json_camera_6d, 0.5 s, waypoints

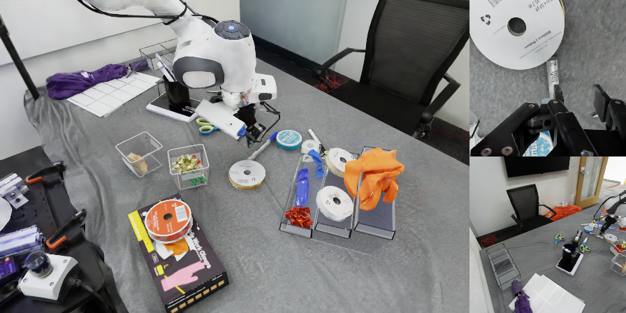R 30 -48 890, 11 60 79, -73 -50 47, 36. Camera 631, -4 -74 -67
{"arm": {"position": [0.030, -0.048, 0.890], "rotation": [-0.680, 0.627, -0.381, -0.726, -0.500, 0.473], "gripper": 0.036}}

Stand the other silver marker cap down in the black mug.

{"arm": {"position": [0.046, -0.032, 0.884], "rotation": [-0.587, 0.725, -0.360, -0.790, -0.416, 0.450], "gripper": 0.036}}
